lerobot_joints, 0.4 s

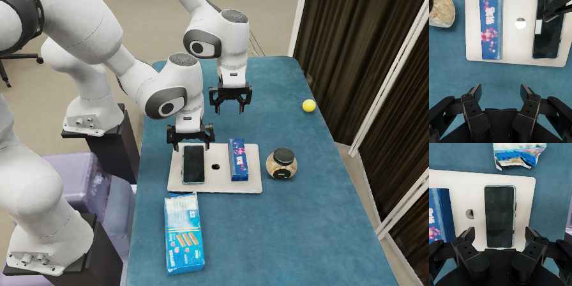R joints 53 3 -16 -150 1 153 80, 348 14 101, 1 0 -100, -100 -2 -1, 85. L joints -19 3 6 -140 0 143 31, 473 143 144, 0 0 -100, -100 -3 0, 66. Camera 406 -640 847, 1 67 -74, 100 -2 0
{"right_j1.pos": 53.4, "right_j2.pos": 3.1, "right_j3.pos": -16.0, "right_j4.pos": -149.9, "right_j5.pos": 1.5, "right_j6.pos": 153.2, "right_j7.pos": 80.0, "right_grip.pos": 100, "left_j1.pos": -18.7, "left_j2.pos": 3.4, "left_j3.pos": 5.7, "left_j4.pos": -139.7, "left_j5.pos": -0.2, "left_j6.pos": 143.0, "left_j7.pos": 30.7, "left_grip.pos": 78}

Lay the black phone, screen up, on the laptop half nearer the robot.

{"right_j1.pos": 53.3, "right_j2.pos": 2.1, "right_j3.pos": -16.1, "right_j4.pos": -149.7, "right_j5.pos": 0.7, "right_j6.pos": 151.9, "right_j7.pos": 80.6, "right_grip.pos": 100, "left_j1.pos": -18.7, "left_j2.pos": 3.4, "left_j3.pos": 5.7, "left_j4.pos": -139.7, "left_j5.pos": -0.2, "left_j6.pos": 143.0, "left_j7.pos": 30.7, "left_grip.pos": 78}
